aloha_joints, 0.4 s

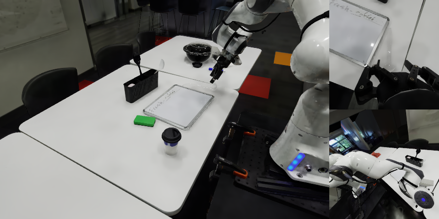R joints -56 58 -4 -84 47 141 67, 424 -576 70, 41 11 -90, 27 -96 0, 87. Camera 182 573 663, 36 -73 -59, -90 -44 -1
[-0.974, 1.019, -0.072, -1.474, 0.812, 2.460, 1.175, 0.99]

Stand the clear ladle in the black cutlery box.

[-0.971, 1.011, -0.075, -1.487, 0.814, 2.462, 1.176, 1.00]
